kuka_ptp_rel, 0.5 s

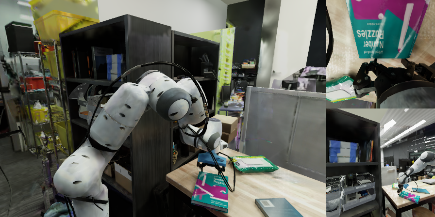R joints -69 33 38 -116 -28 148 -18, 542 -315 -9, 14 1 -99, -6 100 0, 87. Camera -369 -431 580, 89 40 -23, 41 -91 0

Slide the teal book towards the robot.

PTP_REL {A1 -0.62, A2 -0.89, A3 -0.07, A4 -1.40, A5 0.75, A6 1.00, A7 -0.64}
GRIP(87.7)
